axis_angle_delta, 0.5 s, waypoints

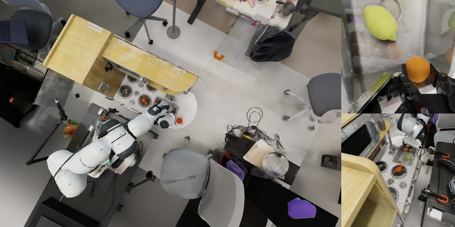R 605 -317 -11, 40 1 -92, 91 4 40, 38. Camera 492 -351 1275, 7 4 -100, 49 -87 0

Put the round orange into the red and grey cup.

position: -4.1 -4.2 11.2; rotation: -0.20 0.98 -0.02 10.0; gripper: 0.0
